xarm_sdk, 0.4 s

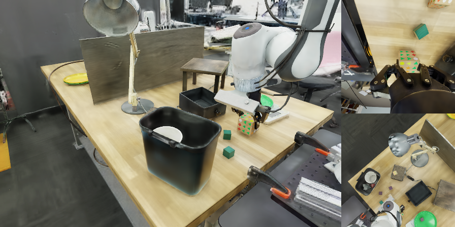R 349 -52 41, 0 -30 -95, 100 5 -2, 56. Camera 17 562 441, 69 -53 -49, -61 -79 -1
arm.set_servo_cartesian([349.4, -51.6, 40.6, -178.8, 17.6, 93.4])
arm.set_gripper_position(544)

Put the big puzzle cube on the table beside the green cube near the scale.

arm.set_servo_cartesian([353.0, -49.8, 34.0, -179.9, 17.2, 92.3])
arm.set_gripper_position(156)
